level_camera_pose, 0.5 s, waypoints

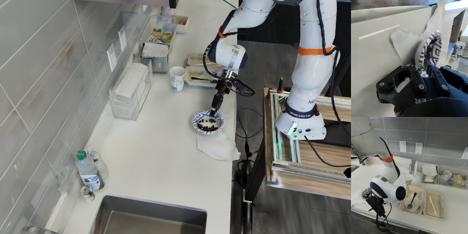R 182 963 910, -36 65 -66, -29 -76 -59, 27. Camera 994, 0 73 68, 100 0 0
R545741477464565434471424441027

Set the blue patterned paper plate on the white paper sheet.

R551728487465564432470423443027
